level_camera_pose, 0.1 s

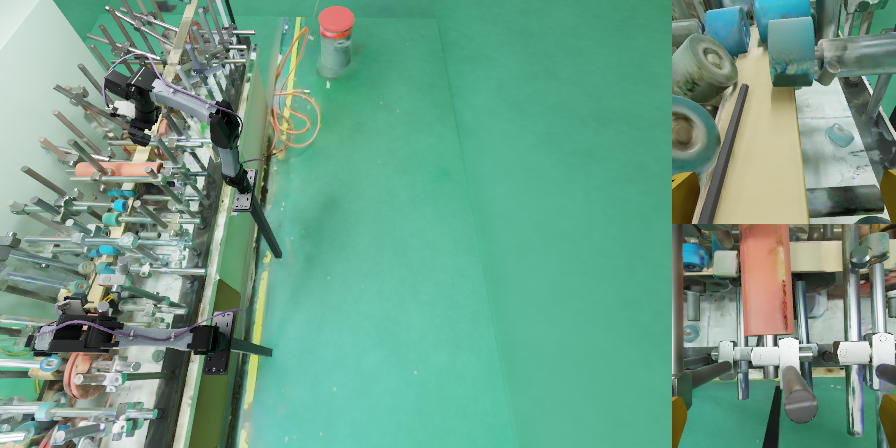R -668 849 757, -47 88 1, 3 0 100, 93. L -854 1110 235, 1 35 94, 100 8 -4, 89. Camera 2034, 0 91 42, 100 0 0
R333712439453588501503500600093 L287778309501535594600508496089

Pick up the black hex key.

L286779309501536593599509495082
